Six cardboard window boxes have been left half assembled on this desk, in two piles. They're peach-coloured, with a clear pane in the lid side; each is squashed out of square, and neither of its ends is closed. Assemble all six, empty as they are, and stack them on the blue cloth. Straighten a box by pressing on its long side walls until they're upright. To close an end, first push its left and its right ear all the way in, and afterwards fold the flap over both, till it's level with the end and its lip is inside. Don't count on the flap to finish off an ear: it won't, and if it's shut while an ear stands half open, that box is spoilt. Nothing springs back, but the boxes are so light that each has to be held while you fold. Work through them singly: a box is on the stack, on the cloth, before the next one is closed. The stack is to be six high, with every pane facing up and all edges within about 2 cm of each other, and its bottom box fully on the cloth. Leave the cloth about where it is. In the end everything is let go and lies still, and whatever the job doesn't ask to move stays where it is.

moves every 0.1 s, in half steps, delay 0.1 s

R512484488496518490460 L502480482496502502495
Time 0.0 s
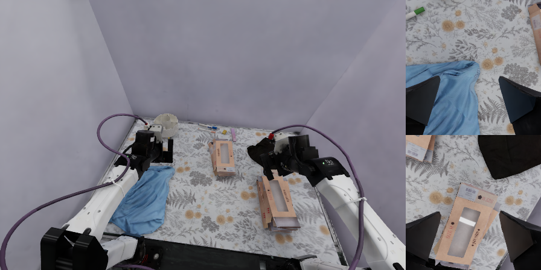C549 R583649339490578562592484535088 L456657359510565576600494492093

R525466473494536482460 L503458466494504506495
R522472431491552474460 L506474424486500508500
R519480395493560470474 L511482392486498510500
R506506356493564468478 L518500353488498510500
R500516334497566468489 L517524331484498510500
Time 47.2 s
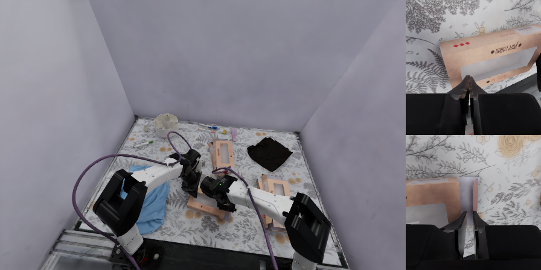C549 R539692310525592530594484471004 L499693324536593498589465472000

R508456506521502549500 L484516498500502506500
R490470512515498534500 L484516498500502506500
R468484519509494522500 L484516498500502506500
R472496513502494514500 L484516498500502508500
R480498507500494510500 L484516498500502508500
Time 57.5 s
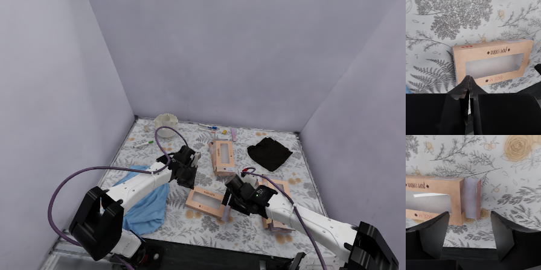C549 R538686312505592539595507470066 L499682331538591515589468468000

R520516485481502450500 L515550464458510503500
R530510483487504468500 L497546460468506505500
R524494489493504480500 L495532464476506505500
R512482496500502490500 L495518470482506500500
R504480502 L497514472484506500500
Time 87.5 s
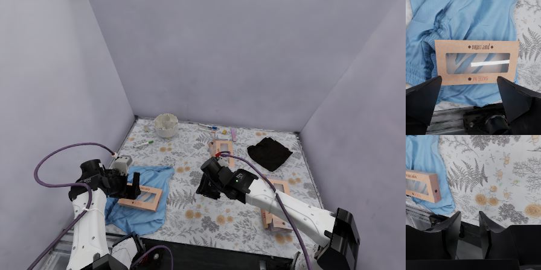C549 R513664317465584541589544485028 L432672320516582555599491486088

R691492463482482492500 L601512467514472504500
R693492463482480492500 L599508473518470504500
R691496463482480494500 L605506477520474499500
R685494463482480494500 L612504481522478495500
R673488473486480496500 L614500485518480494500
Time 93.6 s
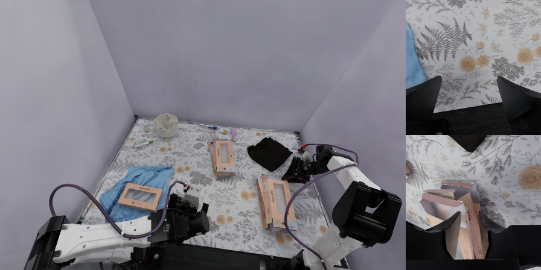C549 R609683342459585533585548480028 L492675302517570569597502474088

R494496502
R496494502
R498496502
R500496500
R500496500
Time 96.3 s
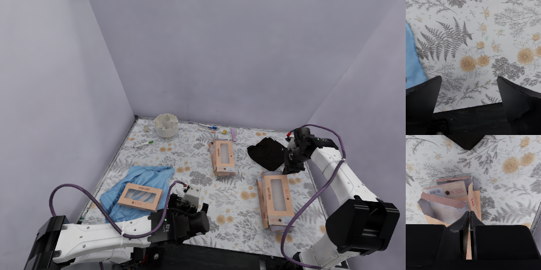C549 R603664343506595531599499483002 L492675302516571569597502474088

R466488501494488498499
R450508499490480496499
R440512504492476496499
R432512510494474496499
R426514514496470494499
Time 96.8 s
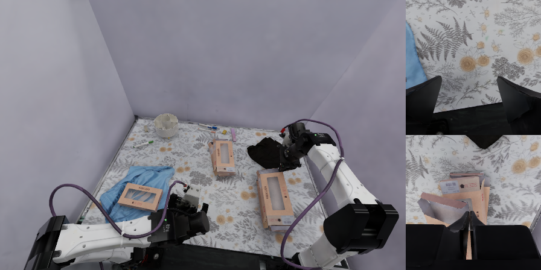C549 R593661343501595531600500494002 L492675302516571569597502474088

R412516518496466494499
R400518519496462494499
R385524525500456494499
R375528527502454494499
R365534526504450494499
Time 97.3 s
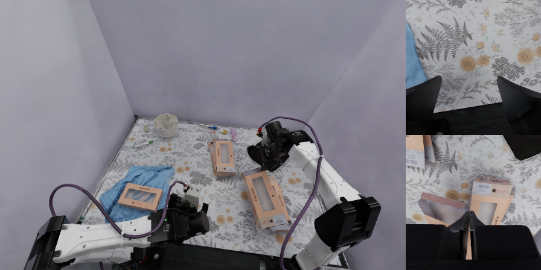C549 R571662344494595530598500519002 L492675302516571569597502474088

R357536528506450496499
R355542522506448496499
R354546516506448496499
R360552512506450496499
R366556510504452496499
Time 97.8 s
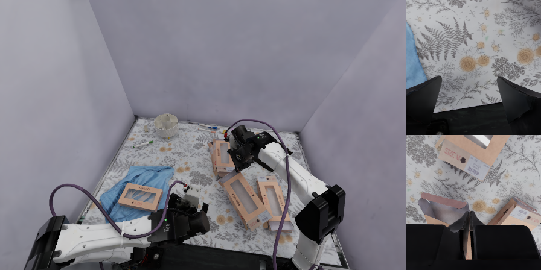C549 R538668343483595527584500554002 L492675302516571569597502474088

R376558507504456496499
R384558507504458496499
R400556505506464496499
R408552504506466496499
R424546502504470496499
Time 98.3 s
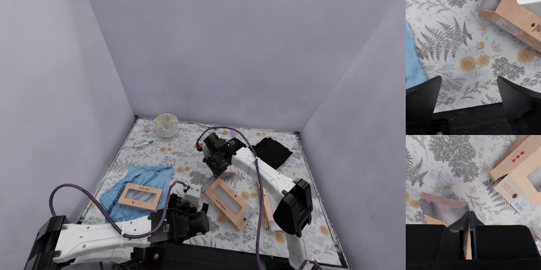C549 R517676340477595522569500572002 L492675302516571569597502474088

R434544502502472494499
R444542498500476494499
R450540493500478492499
R474556499496486494499
R490568506496492494499
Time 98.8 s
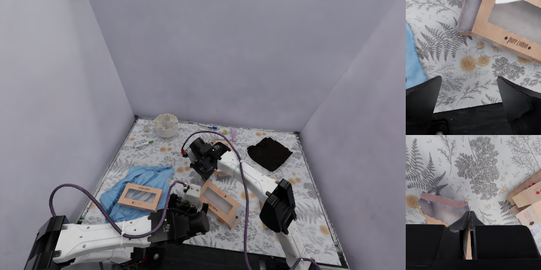C549 R506680338473594519560500580002 L492675302516571569597502474088

R506576512492496496499
R512584512488496498499
R514572516482498504499
R517558520476498509499
R515562524476500509499
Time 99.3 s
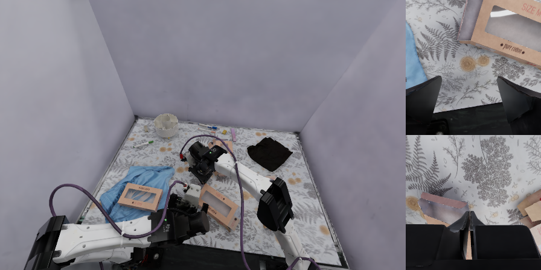C549 R507688338469595510558511580002 L492675302516571569597502474088

R511570524478502507499
R506560516484500502525
R502546508490498500525
R498532506496498498522
R500522508
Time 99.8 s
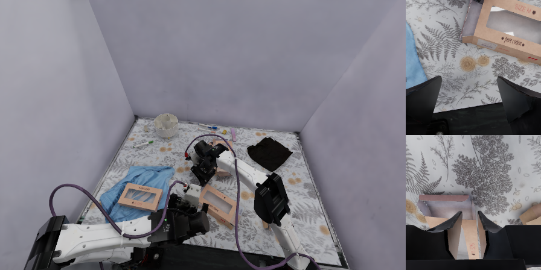C549 R508693339467594503559519578026 L492675302516571569597502474088

R500522510
R502522512
R502522510
R504518508
R504510506
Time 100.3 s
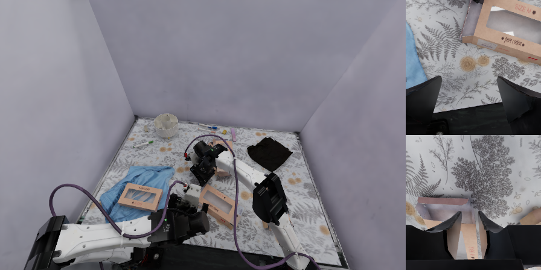C549 R507696340467595502559519579026 L492675302516571569597502474088

R502500506
R502496506
R504498506
R504498504
R504498504
hold
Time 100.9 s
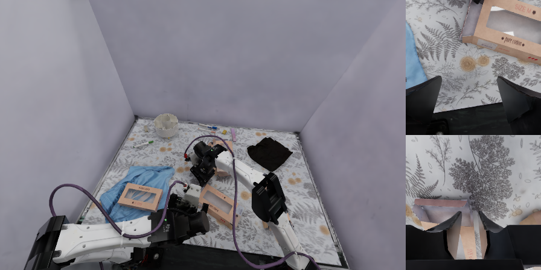C549 R508696340467595502559519579026 L492675302516571569597502474088

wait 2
R508488496496500498500
R514478494492498498500
R506452512498498502500 L504500498500506502500
R499436530506496506500 L508500498500510502500
R525446519514494506500 L552480497500526494500
R554462501522490501500 L596460495498540486500
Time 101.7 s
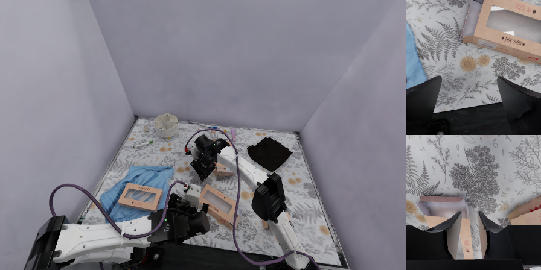C549 R507686347463593508557516580026 L492675302517571568596504472088

R617484459522492497500 L634484502498548486500
R647464450532494503500 L658510512500552488500
R623458461530496513500 L624550513504540494500
R585466478527496519500 L584570514506528498500
R530486499518494516500 L552542511506518494500
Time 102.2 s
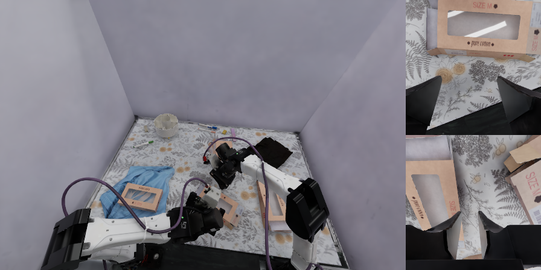C549 R534684335466593514557508581026 L510682303532573561587504450088

R504510494506492510500 L534520507504510494500
R488508494500492508500 L530498507504506490500
R486502492500494508500 L524492505504504490500
R490504488498496506500 L518496506502504494500
R490504486496496504500 L514498504502504496500
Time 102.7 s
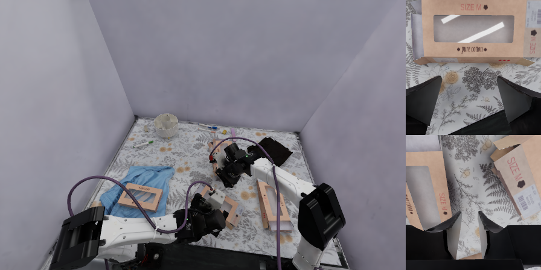C549 R535686336464592517556507583026 L513685303535571561585503447088

R494504486 L510500502
R496500490 L506502502
R496500492 L502504502
R498498494 L500504500
R498496496 L498504500
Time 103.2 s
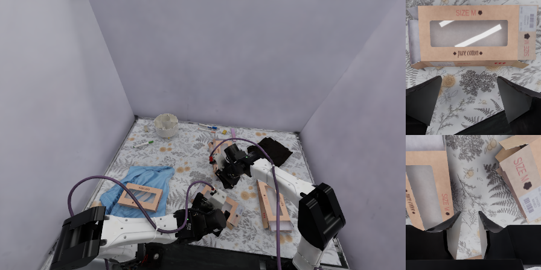C549 R535686335462591515555509583026 L515685304537570561584502446088

R498496498
R500498498
hold
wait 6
R498526502506498494500 L502518500498500498500
R494554506510494490500 L504534500
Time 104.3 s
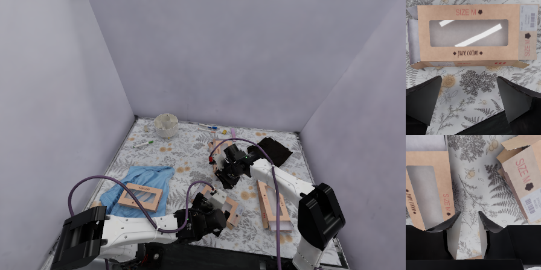C549 R534687334463592515554509584026 L514686303536571561584503446088

R494566504510496490500 L506548500
R496564510510498492500 L510546502
R498560514506504494500 L516534506500502494500
R498558512504506496500 L520526509502502492500
R496546506502504498500 L522516513502500492500
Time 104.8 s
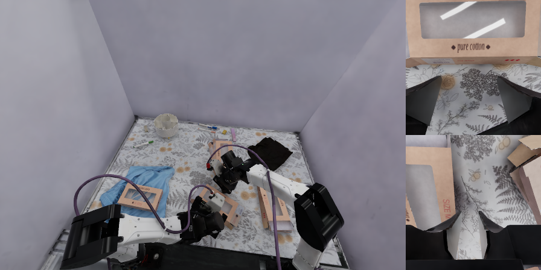C549 R533694333464592517552505585026 L513696304534573559584504446088

R494534500500502502500 L520512515502500494500
R494524504 L518504512502500494500
R496518508 L514498508
R496516508 L510498502
R498516506 L508498502
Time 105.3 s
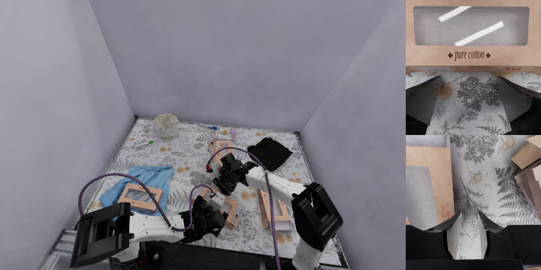C549 R533696332463591517551504586026 L515698305535572560585503447088

R498516506 L506496502
R498518504 L506496502
R500516504 L506496502
R500516502 L504496500
R502516500 L504498500
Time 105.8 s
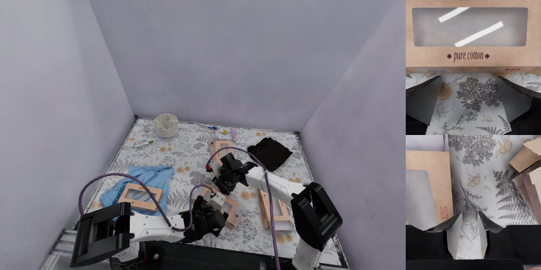C549 R532697333463591518552505585026 L515698305536572560584503446088

R502508500 L504498500
hold
hold
hold
R500502492 L520482511502500494500
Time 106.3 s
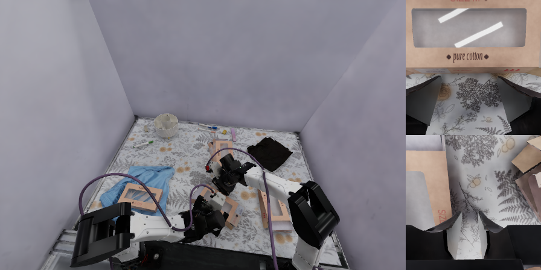C549 R533698333463591517553505585026 L515697305536572560584503446088

R498504484498500498500 L537468521504500488500
R493502472494500500500 L543460529508498484500
R489500460488498502500 L547454531511496480500
R483500446484496504500 L545450531513492478500
R478500431480492507500 L547444539515486472500
R464496419472482509500 L539440543517474472500
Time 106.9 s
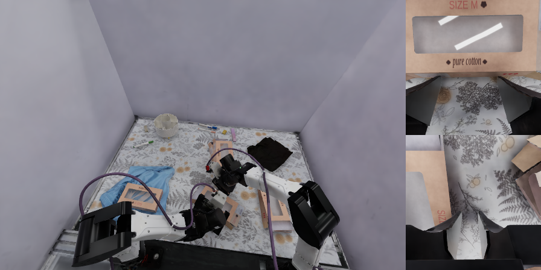C549 R533699333463591518554505584026 L516697307537571560584503446088

R451494407466472509500 L533438547521464471500
R443494403464464509500 L529440545521456473500
R435496404462456511500 L525442545523448473500
R434500408462454511500 L523444547523448475500
R432498412462456513500 L521446549523446475500
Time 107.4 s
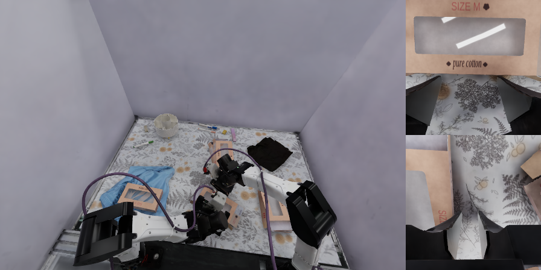C549 R531698331465593512546506589026 L516696305530571564588504453088

R432498414464460515500 L523448553523452475500
R440500412464464513500 L519448553523456477500
R444500437478470513500 L513460544520464481500
R451500463490476510500 L505472532514472488500
R470496487496482508475 L492474516512478494500
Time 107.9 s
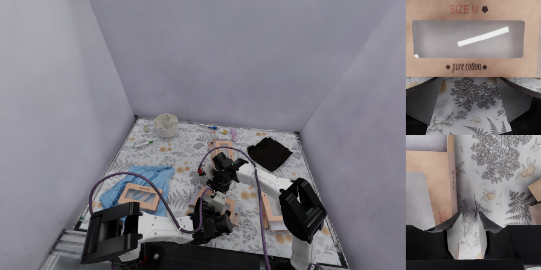C549 R526698330463593506534508594022 L516696304524572565593503463088

R482494512502486506475 L482476504508482498500
R493484526502490504484 L478466495508486500500
R509468544502492502500 L476456483506492504500
R507432554506496504500 L485434480504496500500
R507408556510498504500 L496418486500498498500
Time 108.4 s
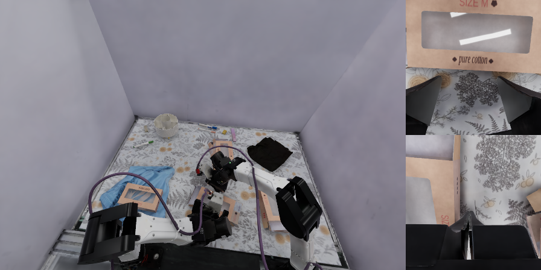C549 R524696335461592506532508594000 L513694302520572567594504467088

R503426534508496502500 L498432496
R502454512504494500500 L492454498
R508480494498494498500 L486480496
R510486494498494496500 L486488496
R506486498500494498500 L492484498
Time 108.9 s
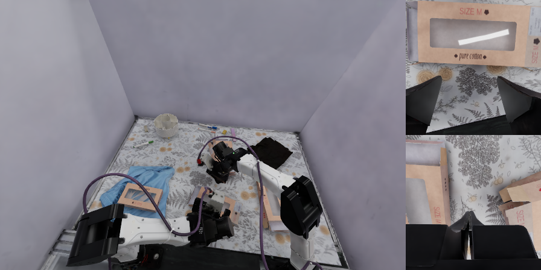C549 R524689339460591508533506594000 L513688302521572567594504467088

R504486500502494500500 L494484498
R502486504 L498482500
R500488504 L502484500
R500488504 L504488502
R498490504 L502494502
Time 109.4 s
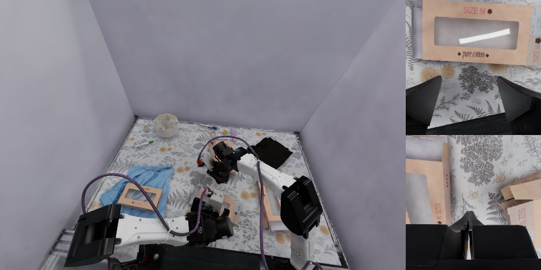C549 R525688339461592508530505595000 L513686302520572566595503468088

R500494502
R498494500
R498494500
R498494500
R498494500
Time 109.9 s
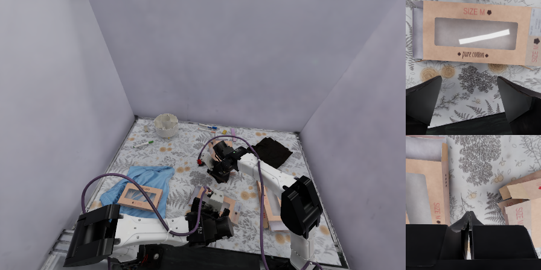C549 R525688339461592508530505595000 L513686302520572567595503468088

R498494500
R498494500
R498494500
R498494500
R498494500
R500496500
hold
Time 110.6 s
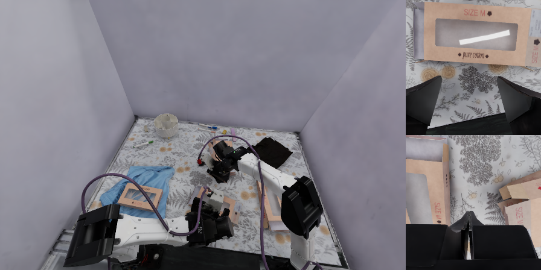C549 R525687339460591508530505595000 L513686302520571567595503469088

hold
hold
hold
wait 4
R500488500496520504500 L500498494490506500460
R500472498494542510500 L498496490480512503460
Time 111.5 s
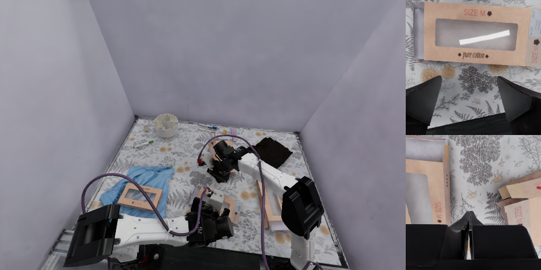C549 R525687339460591508531505595000 L513685302520571567595503469076

R512470492494560514500 L500488490472518501460
R524472485496572516500 L500480490464520499460
R539486469494584516500 L494484500458522499460
R547496463494594518500 L492492504454524499472
R559506450491606522500 L484508514448524501493
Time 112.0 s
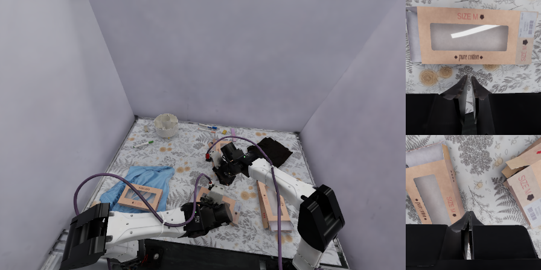C549 R530682332457588520563514576000 L514681305527580554593494464000

R563508446491614524500 L482516518442526502500
R568508442491620528500 L485516524440526498500
R570508440491622528500 L487518528438526498500
R566512438491616526500 L489516524440526496500
R564514438491608524500 L491512524442524494500
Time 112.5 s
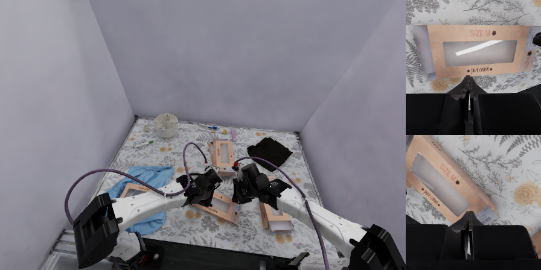C549 R544683313462584539592531522000 L511682318530591529591482464000

R562522440490596518500 L493510520448522491500
R566532436488588512500 L492512516450518489500
R555534449490572510500 L494520502456516491500
R549538457490560506500 L496526492460514491500
R531542475490544502500 L499524476468512493500
